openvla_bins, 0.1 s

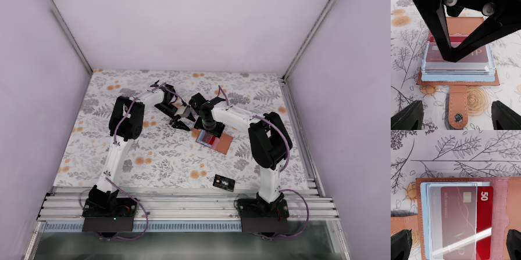R 67 0 911, 9 28 95, 90 38 -20, 79. L -23 -27 938, 80 56 23, -41 78 -47, 58. Camera 850, 4 -49 -87

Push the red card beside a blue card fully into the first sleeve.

128 128 128 128 128 128 215 128 128 127 129 128 127 158
